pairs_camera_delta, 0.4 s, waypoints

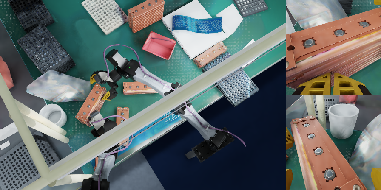R -215 -24 1282, -77 62 16, -59 -78 23, 92. L -231 109 1274, -55 -56 62, 80 -57 19, 0. Camera 1349, 0 -29 -96

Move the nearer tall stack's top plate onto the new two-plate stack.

R: position x=-2 y=+4 z=+10 rotation rx=-1.3 ry=+0.7 rz=-0.2 grip=+1
